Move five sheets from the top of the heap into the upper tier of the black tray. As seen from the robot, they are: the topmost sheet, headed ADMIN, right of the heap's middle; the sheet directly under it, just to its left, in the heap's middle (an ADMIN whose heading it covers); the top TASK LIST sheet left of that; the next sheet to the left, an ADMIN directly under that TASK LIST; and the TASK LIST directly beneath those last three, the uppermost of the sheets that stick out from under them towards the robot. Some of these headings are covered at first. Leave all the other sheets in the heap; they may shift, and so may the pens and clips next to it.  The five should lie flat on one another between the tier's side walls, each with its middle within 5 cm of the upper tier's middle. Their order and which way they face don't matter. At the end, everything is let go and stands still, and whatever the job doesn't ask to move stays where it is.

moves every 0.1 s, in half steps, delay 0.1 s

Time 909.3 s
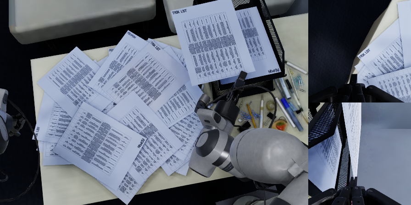C573 R575756357544500590499400500001e573646256 L387774309501600500578499563000e430646217

R564494521
R566496519
R564498519500502500499
R562506519498502500499
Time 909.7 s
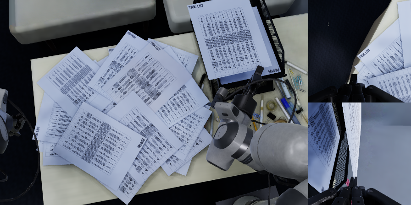C573 R589756362545501589499400501001e578646256 L387774309501600500578499563000e430646217

R560514521496500499499
R542514514
R527524510494500501499
R514536504490500499499
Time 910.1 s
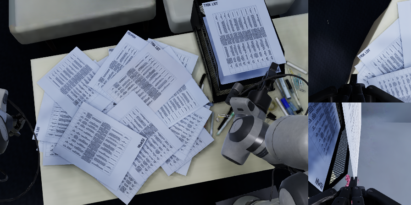C573 R600758365545503589499400504001e581646259 L387774309501600500578499563000e430646217

R520534505490502499499
R512528504494500499499
R500524500494500499499
R498524498494500499499
